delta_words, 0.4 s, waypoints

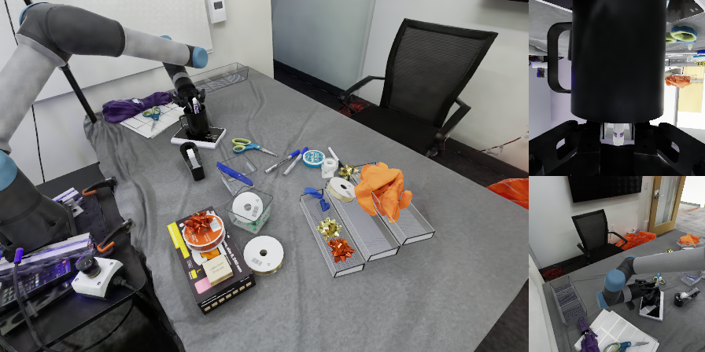R -291 486 926, 42 14 -90, 91 0 42, 24. Camera 624, -4 68 73, 100 6 0

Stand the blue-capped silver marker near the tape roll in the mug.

R right 5 up 24 away 48 tipaway 5 cw 2 tipright 1
